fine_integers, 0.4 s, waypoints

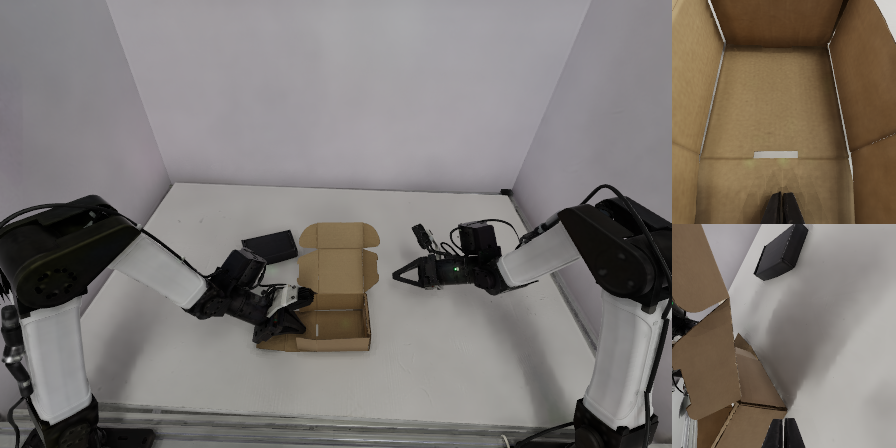R 347 -136 73, 17 92 -36, 51 -40 -77, 0. L 242 79 15, 3 -78 -62, -100 -5 2, 0. Camera -172 1 675, 75 1 -66, 2 -100 1
34679,-13566,7273,-19309,-4127,-5264,0,24181,7910,1491,17411,-16331,8151,0

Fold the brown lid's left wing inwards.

33489,-9812,8088,-19433,-3877,-5066,0,24258,8106,1193,17384,-16399,8229,0
